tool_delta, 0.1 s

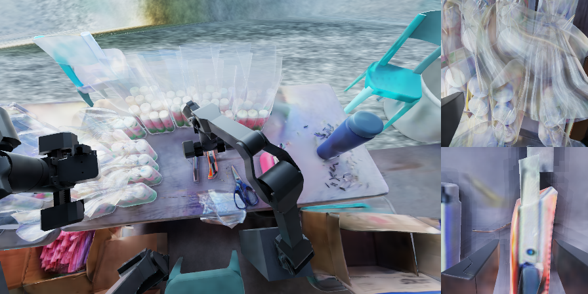R -40 611 276, -1 100 0, 98 1 22, 37. L -327 398 109, -10 97 20, 27 22 -94, 86. Camera 635, 0 89 45, 100 0 0

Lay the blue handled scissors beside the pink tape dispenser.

R500500486500501500501
